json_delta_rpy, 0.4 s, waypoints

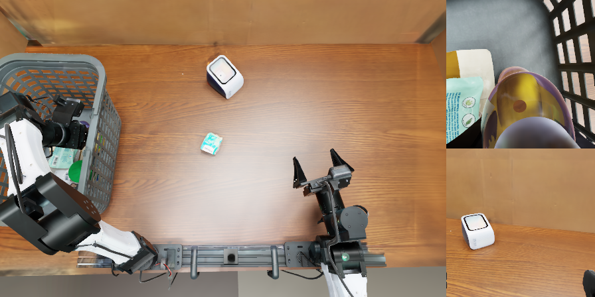R 242 -212 199, 98 20 0, 20 -98 1, 98. L 337 432 140, 33 -16 -93, -20 -98 10, 38. Camera 29 34 896, 33 -1 -95, -2 -100 0

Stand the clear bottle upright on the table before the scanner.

{"right": {"position": {"x": 0.0, "y": 0.0, "z": 0.1}, "rotation": {"roll": 0.0, "pitch": -0.1, "yaw": 0.0}}, "left": {"position": {"x": 15.0, "y": -13.0, "z": 139.2}, "rotation": {"roll": 9.8, "pitch": -6.5, "yaw": -1.6}, "grip": 0.32}}
